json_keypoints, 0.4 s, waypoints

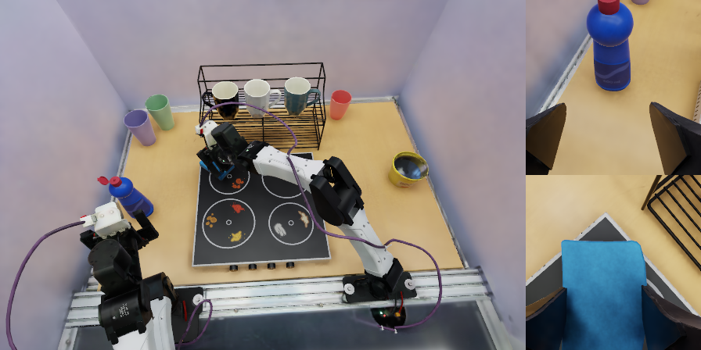R 417 161 95, 52 59 -62, 74 -67 -1, 65. L 166 371 202, 90 37 -23, 38 -93 1, 84. Camera -129 27 879, 52 -2 -85, -7 -100 -2
{"right": {"points": [354.5, 90.6, 168.6, 385.4, 189.9, 95.0, 448.9, 132.8, 94.2]}, "left": {"points": [57.6, 327.0, 230.2, 185.3, 322.8, 202.8, 146.2, 418.8, 201.9]}}

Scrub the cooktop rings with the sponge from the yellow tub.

{"right": {"points": [340.4, 17.3, 171.1, 390.1, 96.7, 92.9, 420.9, 64.6, 92.5]}, "left": {"points": [57.4, 326.9, 230.2, 185.3, 322.3, 202.9, 145.8, 419.3, 202.0]}}
